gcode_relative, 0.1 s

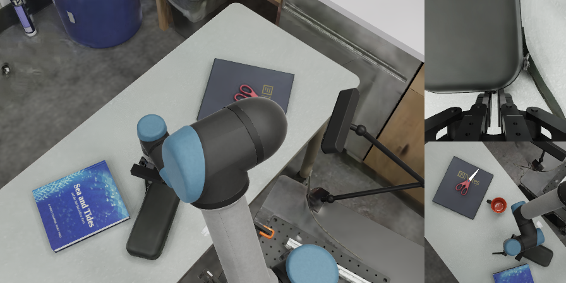R 507 -109 34, 0 0 -100, 98 21 0, 6. Camera 51 342 1304, 26 -43 -86, -85 -52 0

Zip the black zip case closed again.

G91 G1 X1.0 Y0.3 Z0.0 A-0.1 B-0.1 C0.2 S0.0
